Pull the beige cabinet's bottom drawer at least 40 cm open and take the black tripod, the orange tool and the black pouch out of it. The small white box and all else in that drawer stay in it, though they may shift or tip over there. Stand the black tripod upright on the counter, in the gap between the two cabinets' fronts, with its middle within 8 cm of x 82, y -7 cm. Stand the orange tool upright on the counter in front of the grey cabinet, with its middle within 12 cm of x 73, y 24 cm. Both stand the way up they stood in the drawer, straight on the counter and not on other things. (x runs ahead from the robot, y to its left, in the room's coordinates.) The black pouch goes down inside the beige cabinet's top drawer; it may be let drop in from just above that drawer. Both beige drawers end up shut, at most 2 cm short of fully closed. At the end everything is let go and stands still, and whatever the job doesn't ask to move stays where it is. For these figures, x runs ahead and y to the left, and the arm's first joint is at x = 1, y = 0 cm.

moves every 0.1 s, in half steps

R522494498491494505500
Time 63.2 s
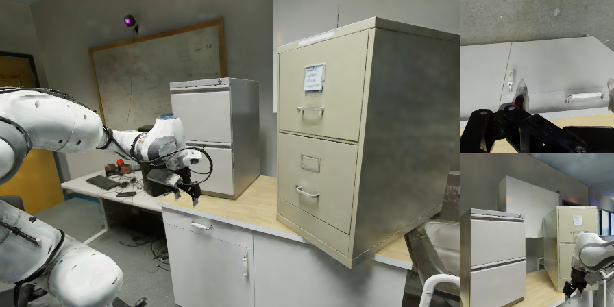C514 R453601451506597522417493555080e391513335

R547488495484488509500
R585476491470480510460
R618468491458474509460
R642462494451468500460
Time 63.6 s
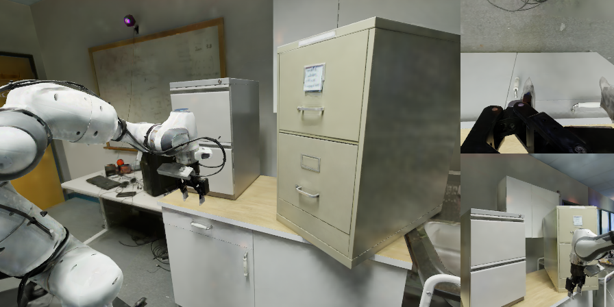C514 R463598448502599511413497549063e397511343

R656462498445466491464
R663462501449464477474
R665462501452464468483
R664460499462462459492
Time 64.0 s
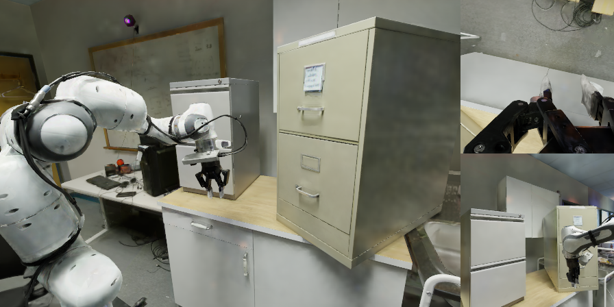C514 R486593448516598489407519531032e407509359

R662456494469462453500
R660456493480460449500
R662456498487458445500
R662462498487458447500
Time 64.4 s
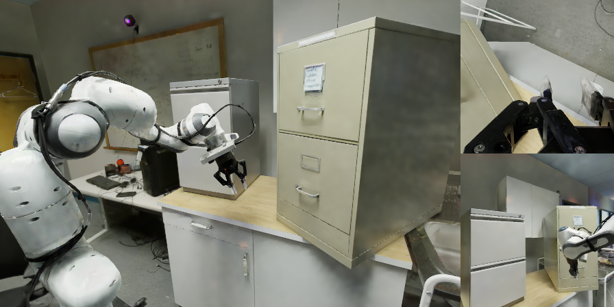C514 R511587447544588484412546510032e410510364

R659470495483458450500
R659480495477460454500
R661486496474462457500
R656492498471466460500
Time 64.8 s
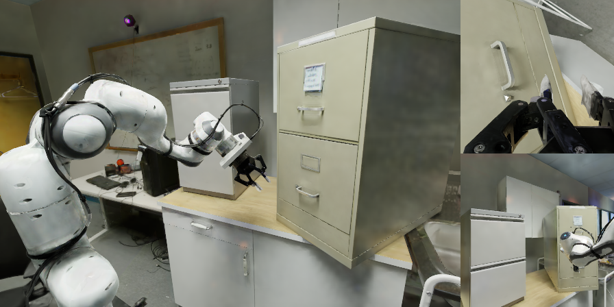C514 R534583446568572486427567489032e414510367

R655496500472468463500
R632500503477476471500
R610504505483482478500
R572500509491490486500
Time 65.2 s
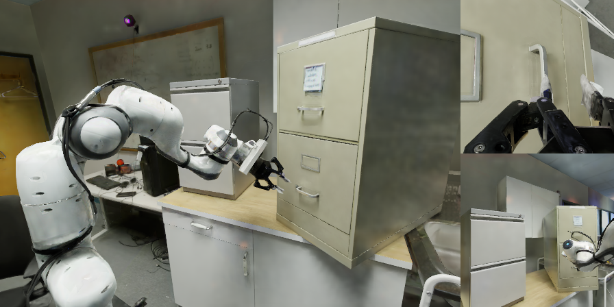C514 R552584444579560486439574471032e420512372

R543496511496494490500
R523492512500496494500
R513490510
R510492506
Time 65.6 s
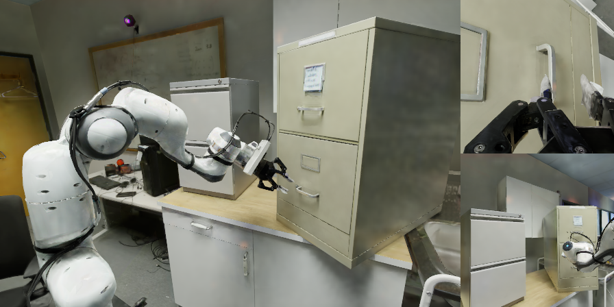C514 R555584445580558486441574468032e422513373

R510492506
R509496504
R508498501
R506500500
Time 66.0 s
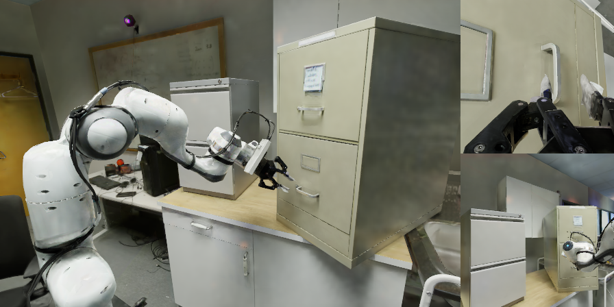C514 R556583445581557488442575469032e423513373

hold
hold
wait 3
R512510496
R528522494
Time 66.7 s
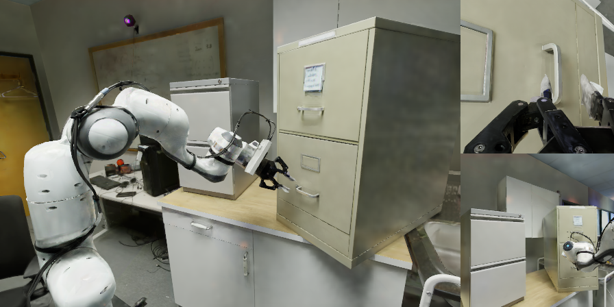C514 R557584445581557488442576469032e424513374

R545532490
R554540489
R551536490
R545530496
